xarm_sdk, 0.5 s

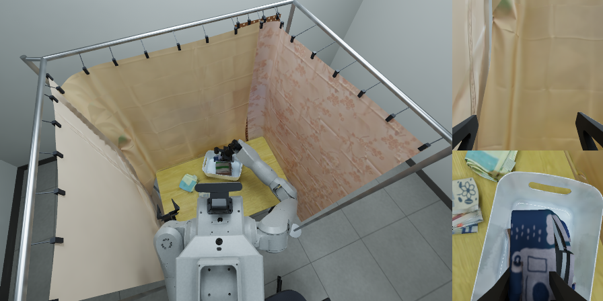R 569 3 228, -1 50 -86, 100 0 -1, 30. L 231 357 305, 86 34 38, 37 -93 0, 89. Camera -101 -38 1531, 49 1 -87, -2 -100 -2
right.set_servo_cartesian([569.1, 3.5, 227.9, -179.5, -30.3, 89.6])
right.set_gripper_position(282)
left.set_servo_cartesian([231.1, 356.8, 305.4, -0.3, -67.9, -157.8])
left.set_gripper_position(840)

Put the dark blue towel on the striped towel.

right.set_servo_cartesian([622.1, 12.2, 176.9, -179.5, -30.1, 89.4])
right.set_gripper_position(242)
left.set_servo_cartesian([230.8, 356.7, 305.5, -0.3, -67.9, -157.8])
